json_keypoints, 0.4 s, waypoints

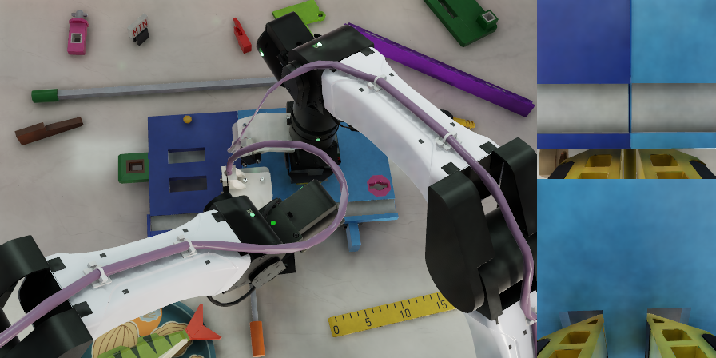R 391 -90 39, 0 2 -100, 100 7 1, 21. L 279 -12 23, 38 3 -93, 7 -100 0, 7. Camera 3 2 859, 40 -5 -91, -3 -100 4
{"right": {"points": [390.1, -92.3, 159.3, 370.1, -91.4, 39.3, 411.0, -88.7, 39.5]}, "left": {"points": [233.9, -15.6, 133.8, 280.1, -25.7, 22.7, 278.2, 1.1, 22.7]}}

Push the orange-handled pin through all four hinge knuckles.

{"right": {"points": [388.4, -91.4, 159.3, 377.7, -89.0, 39.4, 397.6, -87.6, 39.3]}, "left": {"points": [234.0, -16.5, 133.7, 281.8, -23.3, 23.4, 280.3, -3.3, 23.3]}}
